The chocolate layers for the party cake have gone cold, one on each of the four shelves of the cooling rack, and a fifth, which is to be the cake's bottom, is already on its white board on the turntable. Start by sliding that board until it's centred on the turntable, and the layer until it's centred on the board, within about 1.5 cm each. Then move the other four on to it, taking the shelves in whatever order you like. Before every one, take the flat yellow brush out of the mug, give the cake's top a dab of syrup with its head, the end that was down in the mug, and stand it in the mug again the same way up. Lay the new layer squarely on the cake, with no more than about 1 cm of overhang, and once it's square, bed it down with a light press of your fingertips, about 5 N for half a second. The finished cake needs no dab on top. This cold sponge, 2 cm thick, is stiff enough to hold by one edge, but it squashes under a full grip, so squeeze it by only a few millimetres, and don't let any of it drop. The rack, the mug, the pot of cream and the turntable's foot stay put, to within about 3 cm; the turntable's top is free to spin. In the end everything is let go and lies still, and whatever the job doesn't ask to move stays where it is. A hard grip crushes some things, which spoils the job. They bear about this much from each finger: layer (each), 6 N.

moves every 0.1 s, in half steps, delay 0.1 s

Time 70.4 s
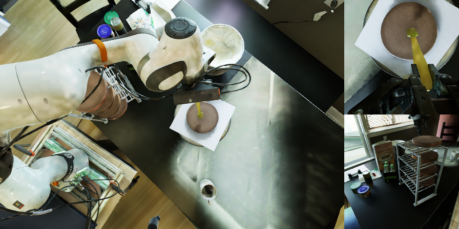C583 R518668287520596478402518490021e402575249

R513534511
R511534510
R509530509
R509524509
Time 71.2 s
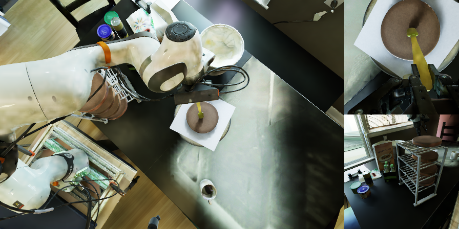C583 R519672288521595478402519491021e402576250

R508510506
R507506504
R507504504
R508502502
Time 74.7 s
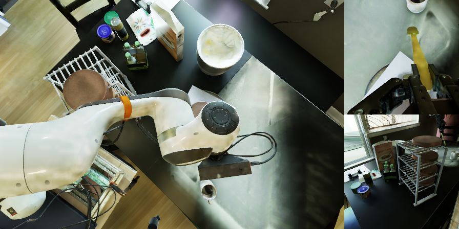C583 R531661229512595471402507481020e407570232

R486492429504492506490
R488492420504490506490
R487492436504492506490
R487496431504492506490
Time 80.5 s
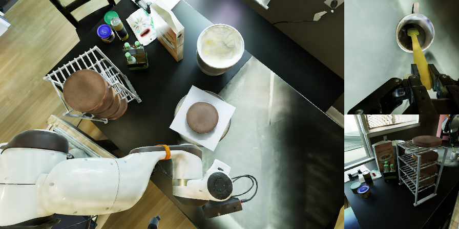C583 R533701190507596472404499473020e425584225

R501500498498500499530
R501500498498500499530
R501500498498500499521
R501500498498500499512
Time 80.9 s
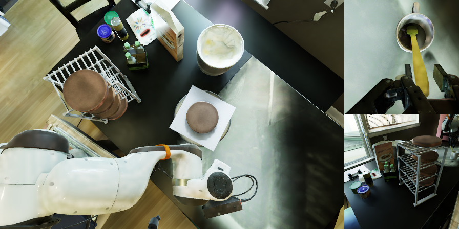C583 R533701191507596472404499473047e424584225

hold
hold
hold
hold
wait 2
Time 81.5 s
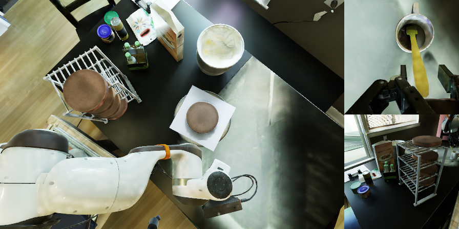C583 R533701190507596471404499473050e424584225

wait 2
R498456513
R494410526
R474378545502506501500
R450362560504512502500
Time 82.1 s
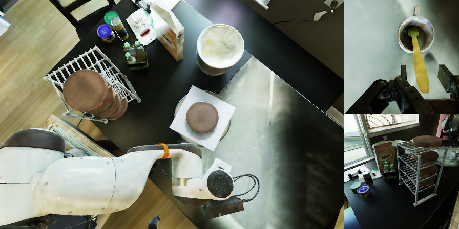C583 R534694192508595470404500473050e421580225

R408396569505522504500
R375436573506530505500
R350476574506536505500
R341496571506540505500
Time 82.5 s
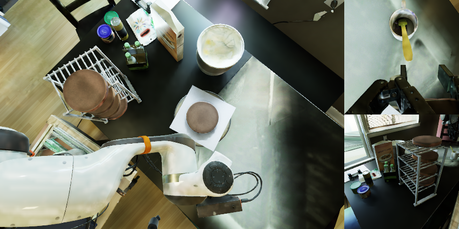C583 R522680203504596471401500485050e409571226

R337502569506542505500
R337498569505542504500
R340494568505542503500
R340490568507542504500
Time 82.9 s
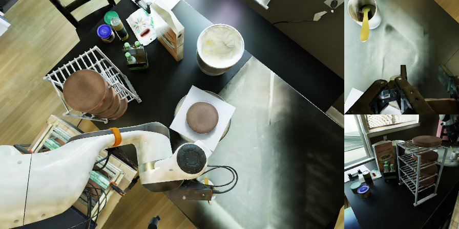C583 R500682214497596472400498506050e397563223

R342490568509542504500
R344490568511544505500
R349492568516546508500
R354494571519548511500
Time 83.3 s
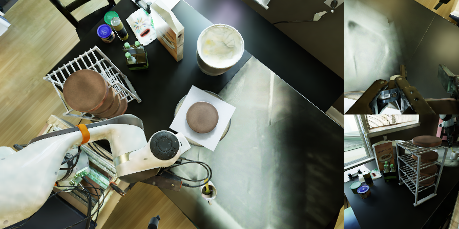C583 R478683224489597477404495527050e386558217

R363496571524548514500
R374496572527546518500
R389498568531544519500
R401500565532544520500
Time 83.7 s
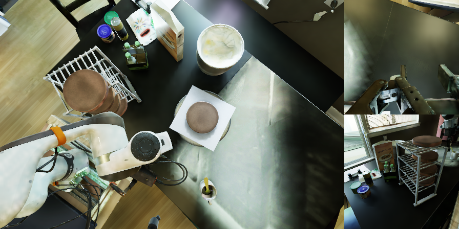C583 R459685233478597492413484547050e378555210

R415500561536542522500
R425502557538540523500
R438502550538538523500
R447502545540536524500
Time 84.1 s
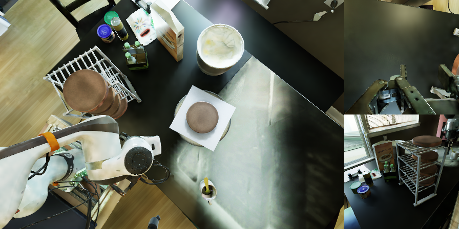C583 R446688242468594513427466560050e374555207

R455502542542532523500
R462502541545530522500
R470504539546528520500
R477506538546528520500
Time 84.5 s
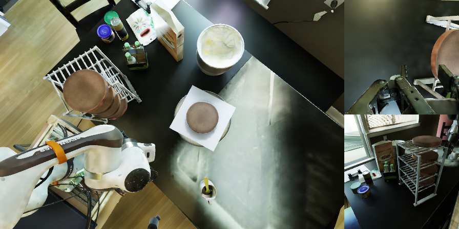C583 R437690247461584537443446562050e375555206

R483510534545526522500
R489514532545526522500
R494518530543526521500
R498522528544526519500
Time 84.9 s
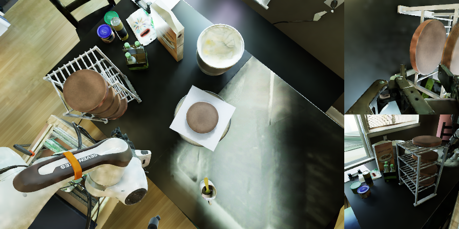C583 R431691253459568560460427555050e380556208

R501526525544524519500
R502528523544524519500
R505534522544524519500
R509538522544524519500
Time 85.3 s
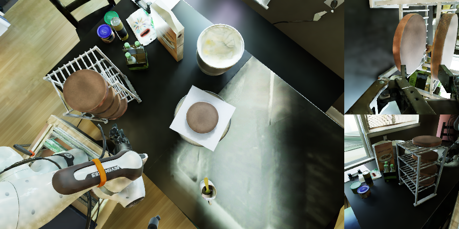C583 R426694258460548578477412542050e391560216

R510546525544520519500
R513554529546518520500
R515564528542508518500
R518574527540500518500
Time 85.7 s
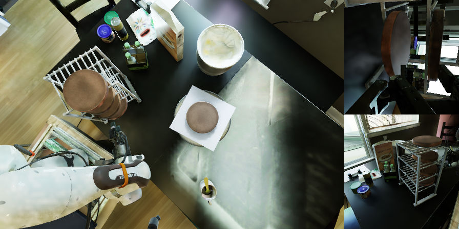C583 R422698262464526590492403524050e408570225

R524578523532492511500
R530576521528486507500
R531568518523484502500
R534556517521484502500
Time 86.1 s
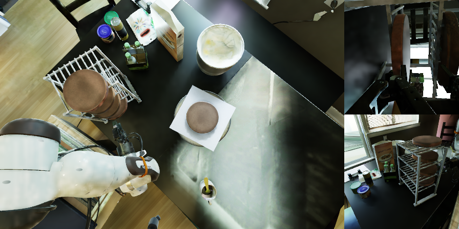C583 R421707264457513589498401513050e423585231

R531544513518486500500
R529536510518488500500
R524524505514492498500
R521514502512496497500
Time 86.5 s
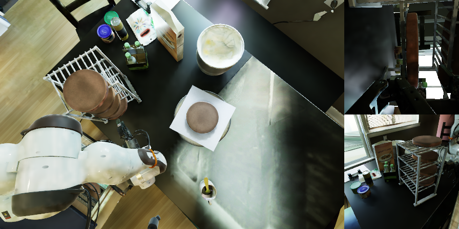C583 R422713266451509587499400509050e429594234

R521508499511498496500
R518502500511500496500
R518500500511500496500
R518500500511500496500
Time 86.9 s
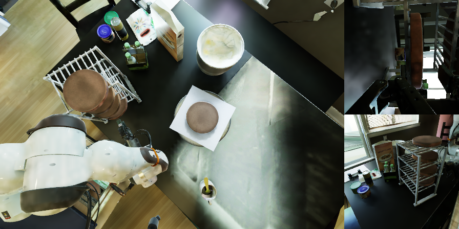C583 R423713266451508587499400508050e430596234

R515502501508500497500
R511504501505500498500
R504504500
hold
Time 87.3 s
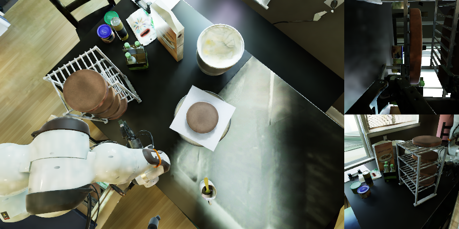C583 R425713266451505587497400504050e431597233

hold
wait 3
R485500517504498502500
R471502532505496503500
R461504548505494504500
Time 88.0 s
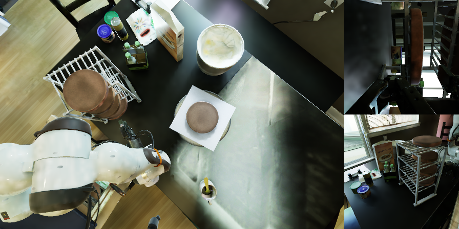C583 R424713267450503587498400503050e432598233

R457508557503494504500
R461510552
R467514549
R480514532496504498467
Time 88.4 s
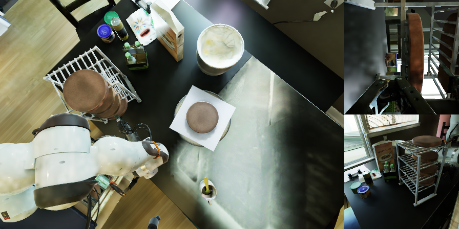C583 R418713274446499584501400499050e431599236

R490514520495504497467
R497514510495506497470
R502514505495506497480
R501512507495506497489
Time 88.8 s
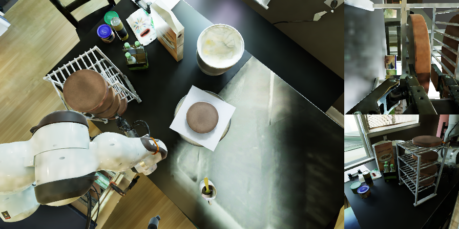C583 R417713276445499584501400499018e431599237

R501512507495506497500
R499510506496506498500
R497506505
R496502503
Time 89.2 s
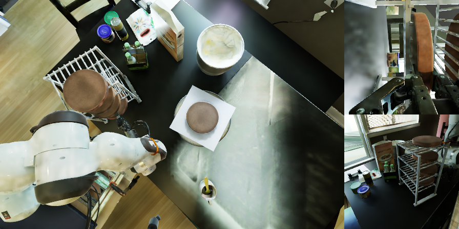C583 R417715277448501585500400501016e431599237

hold
hold
hold
hold
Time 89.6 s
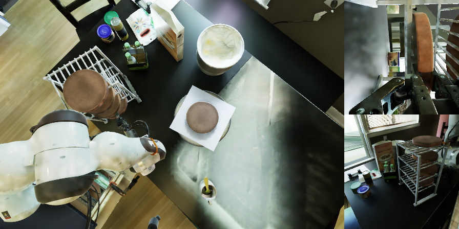C583 R417715277448501585500400501016e431599237

R509482487505500503500
R517464475511500505500
R538460454511504505500
R556460432511510505500
R563466426509510504500
R569470418508514506500
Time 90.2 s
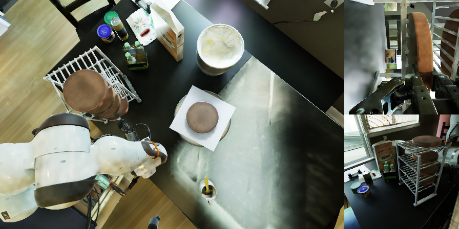C583 R422713272452499587500400499016e432599233

R569474418508514506500
R565478423508512506500
R572476431507516508500
R579476438506522510500
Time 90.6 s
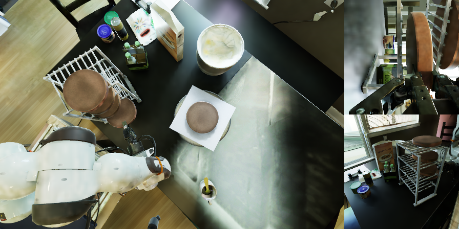C583 R432710262460498592498400497016e434599225

R580476446505524509500
R590470466505532509500
R596462482505540509500
R579462494505534509500
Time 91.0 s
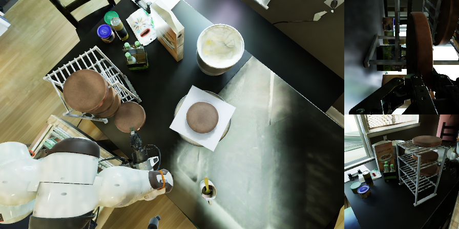C583 R444709257475498597498400498016e435599220

R578452505505536507500
R579444512504542506500
R564448511504536506500
R567446513501538507500
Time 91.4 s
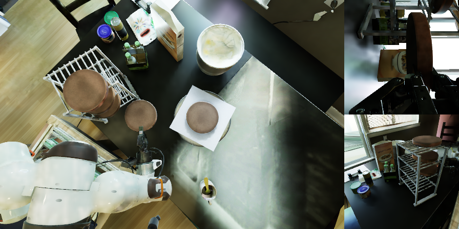C583 R455706258494497600498400497016e433595218

R575448515501540507500
R565454514501534507500
R568454516501536507500
R575456515499538506500
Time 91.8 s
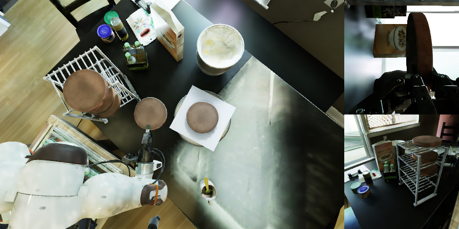C583 R465701260513498599498400498016e430590218

R570460512500536504500
R575458510500536504500
R583458507501536507500
R584462506501534507500
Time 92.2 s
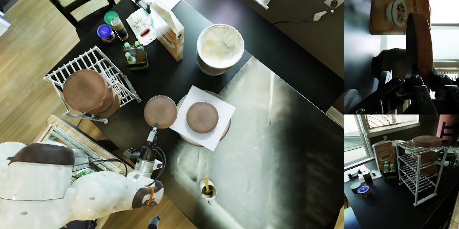C583 R477698262532499595498400500016e426585218

R589462501501534507500
R592466498502534505500
R598466495502536505500
R573472496502526505500
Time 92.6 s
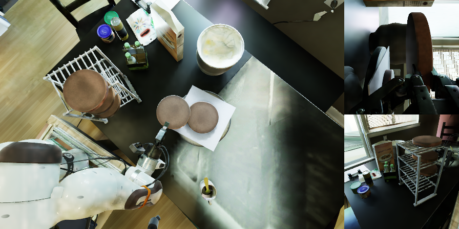C583 R490695262549501587499400502016e423581220

R574474494502524505500
R584476492502526505500
R599478488500528504500
R583478494501522503500
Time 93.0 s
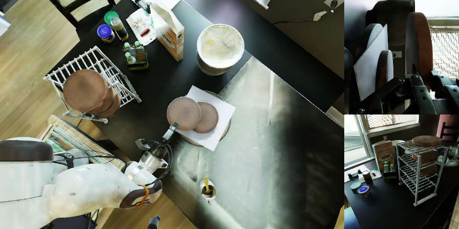C583 R501694261561503580501400503016e421579221

R579488498500518504500
R572498498499516506500
R570504499498514508500
R563504499498512508500
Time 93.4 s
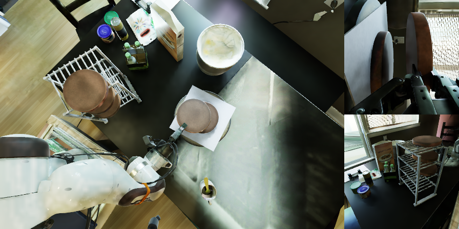C583 R510694260568506573503400506016e420579222

R553508501498508508500
R546512502499504506500
R539514501499504506500
R538516501499502506500
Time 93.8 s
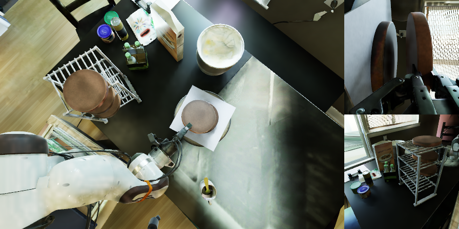C583 R514695260570510571506401509016e420579223

R535518501501502507500
R534520503502502505500
R534520503500502504500
R531518504
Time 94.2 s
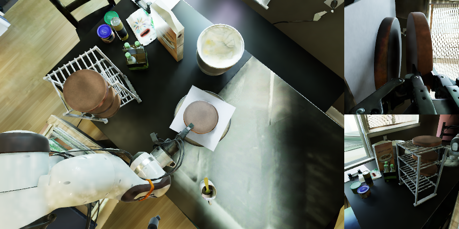C583 R516697260570513570508401511016e421580224

R527512504
R525506503
R523504502
R521504502
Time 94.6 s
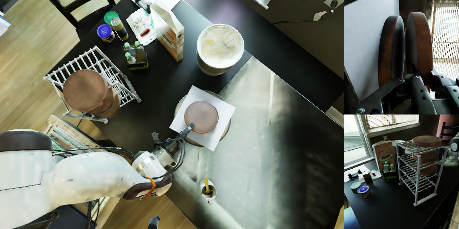C583 R517699260570514570509401512016e421581225

R521502502
R520504501
R513504500
R507504499
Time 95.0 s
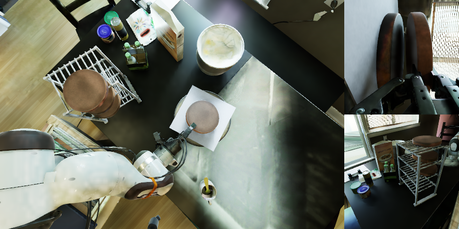C583 R520699260570514570509401510016e422582225

hold
hold
R499496497
R499496497
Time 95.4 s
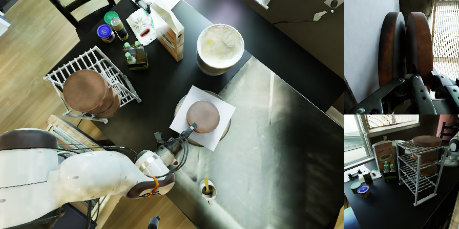C583 R520700260570514570510401510016e423582225

R499496497
R498496499
R498496499
R497496501
R497496501
R497496501
R497496501
R498496499
R498496499
R498496499
R498496499
R498496499
R498496499
R497496501
hold
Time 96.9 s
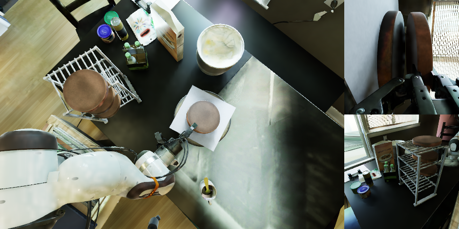C583 R520699260570514570509401510016e423582225

hold
R496500500
R496502500
hold
hold
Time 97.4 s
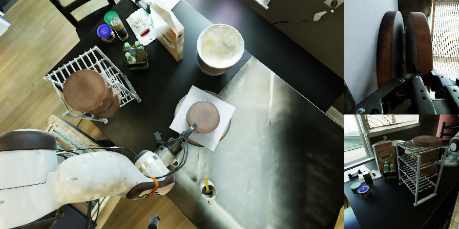C583 R520699260570514570510401510016e423582225

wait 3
R498500499
R496500498
R496500498500500500512
R496500498500500500512
R498498499500500500509
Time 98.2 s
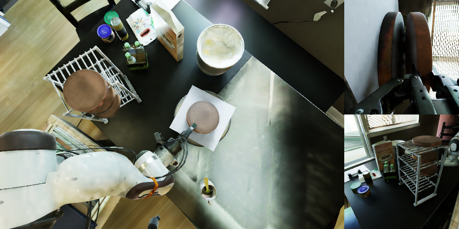C583 R520699260570514570510401510028e423582225

hold
hold
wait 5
R502504501491500509505
R504508502481500520505
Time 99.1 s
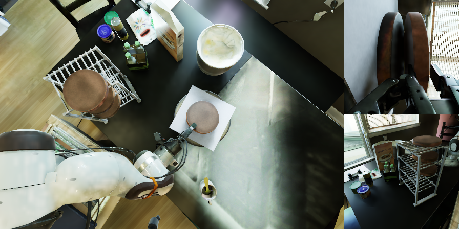C583 R519699260571514569510401510029e421581225

R505510504473500527510
R507504512471498532506
R511502514470498534509
R512504512469498536505
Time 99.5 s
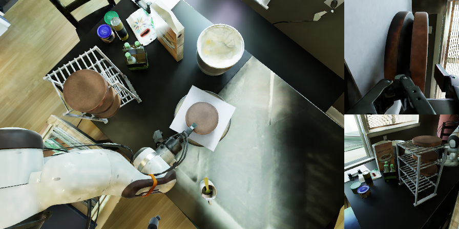C583 R519701260567533566523406524040e418577226

R498504495478500527505
R485504477488502516500
R473506460496502509500
R460510449498502508500
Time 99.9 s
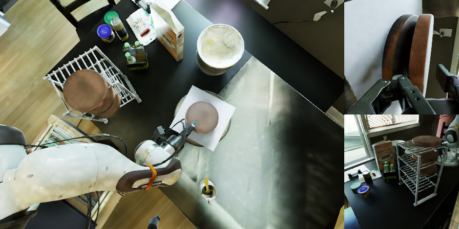C583 R518701259563545563531411533045e413573226

R456500449495502511500
R456486454492500512500
R468464469483500521500
R480448481474502530500
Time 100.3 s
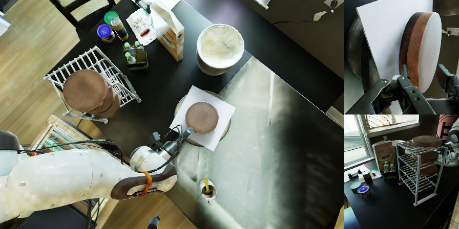C583 R512702252561551560535414538045e409570225

R496442500469504536500
R508440515466504537500
R524454529465504536500
R537472534463506535500
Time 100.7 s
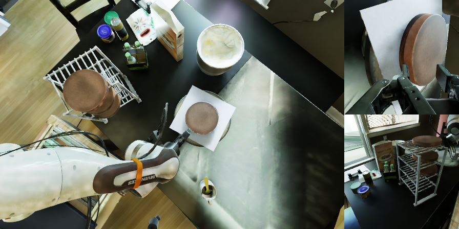C583 R510693252549571551548429552045e402565225

R545492535464508533500
R541506529472510524500
R548514530471510524500
R554522526467510526500
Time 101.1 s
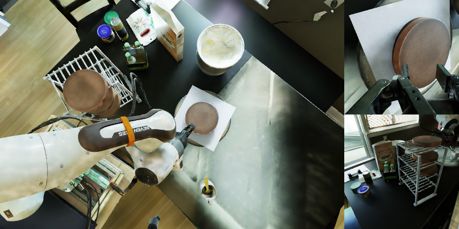C583 R513689257538584539557446562045e400565229

R564522529461510530500
R567520540459510533500
R569518545459508533500
R573520542456508534500
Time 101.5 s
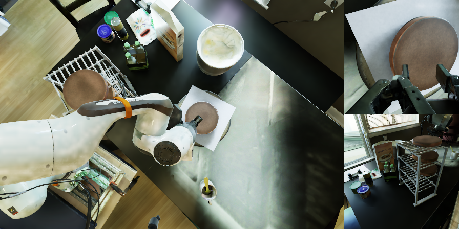C583 R518689262524594522565467569045e403570236

R575522539455508533500
R572538531457508528500
R566550525463506522500
R555558520467506517500
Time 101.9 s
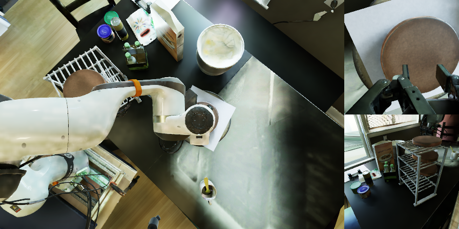C583 R525690267510599507569489572045e409578245

R540550513474504512500
R531544509481504506500
R525538503488504503500
R518532500490504502500
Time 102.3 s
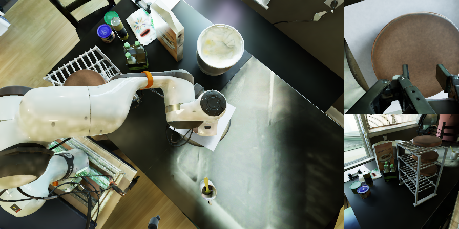C583 R528696269506600499569497572045e414586250

R513530500492504503500
R513528502494504504500
R513530504495504502500
R512530508495504502500
